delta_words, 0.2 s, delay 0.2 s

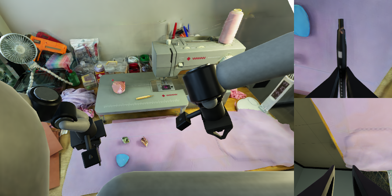R 227 394 234, 47 86 -17, 11 14 98, 25. L -181 488 237, 3 100 -2, -92 2 -39, 10. Base. Camera 545, 0 72 70, 100 0 0

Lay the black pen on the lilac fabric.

R right 0 open 1 L left 3 down 2 near 2 tipleft 1 close 7 B500500500
